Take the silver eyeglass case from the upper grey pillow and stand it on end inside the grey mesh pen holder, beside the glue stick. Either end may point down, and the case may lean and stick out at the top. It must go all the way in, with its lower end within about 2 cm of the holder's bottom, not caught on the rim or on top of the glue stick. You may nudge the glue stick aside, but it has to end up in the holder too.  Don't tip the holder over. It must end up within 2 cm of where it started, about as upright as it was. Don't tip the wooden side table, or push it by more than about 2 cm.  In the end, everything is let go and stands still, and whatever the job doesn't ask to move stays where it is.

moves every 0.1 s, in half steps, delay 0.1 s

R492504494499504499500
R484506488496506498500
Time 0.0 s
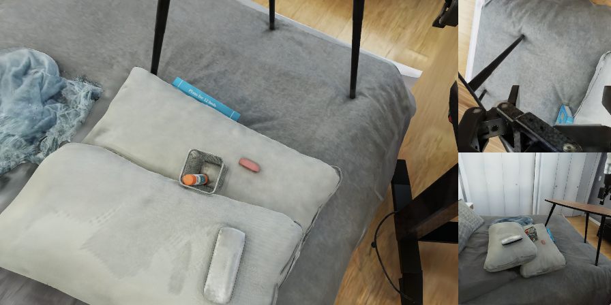C563 R598647401505597522474523406088e709570350

R459516470492518497500
R435522451488526495500
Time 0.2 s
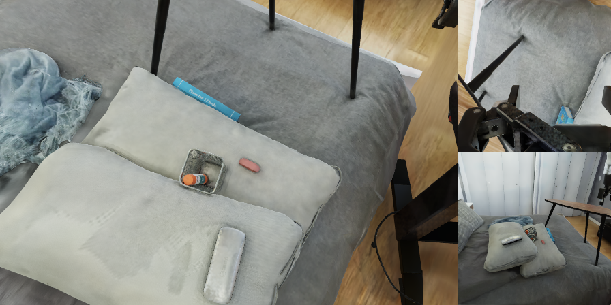C563 R597648400506597521473522406088e708570350

R400532428481538493500
R377540414478546490500
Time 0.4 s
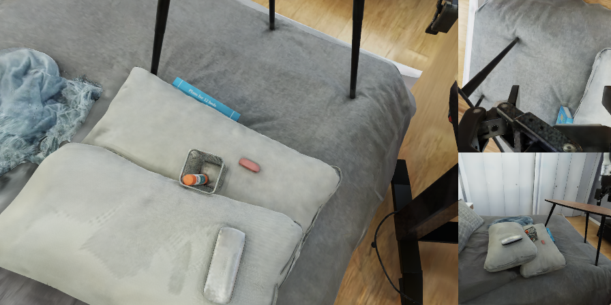C563 R594650397507598518467520407088e703569351

R363548405474554489500
R356552403472556484500
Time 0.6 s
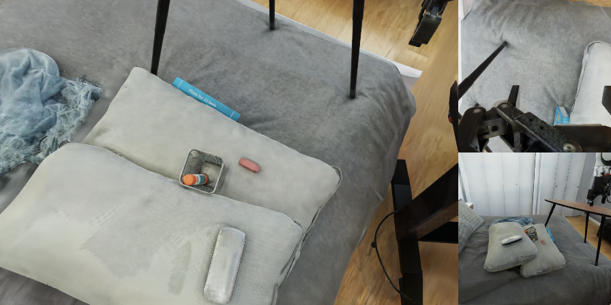C563 R586653390509599512458515411088e695567353

R355554402471558483500
R355554402470558484500
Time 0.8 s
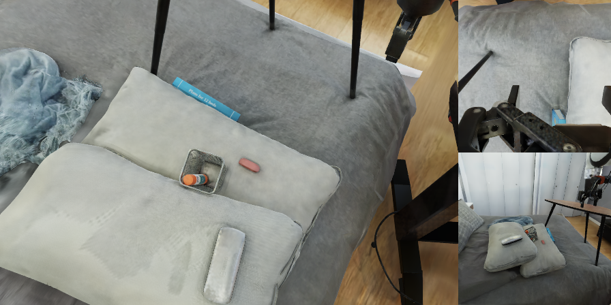C563 R576657383513599504446510416088e683566356

R356552400470558484500
R361552399470558484500
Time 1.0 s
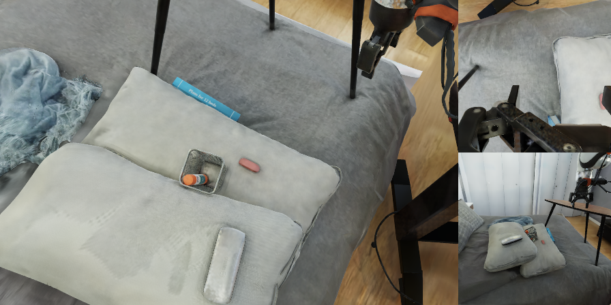C563 R566662376515599495435506424088e671566359

R362552398470558484500
R362552395470558484500
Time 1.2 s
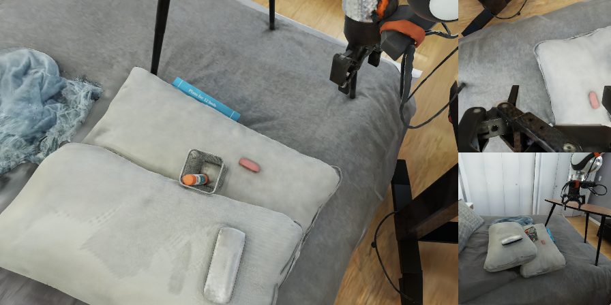C563 R557667368516597485425502434088e660569361

R362554395470558484500
R362556395471556486500
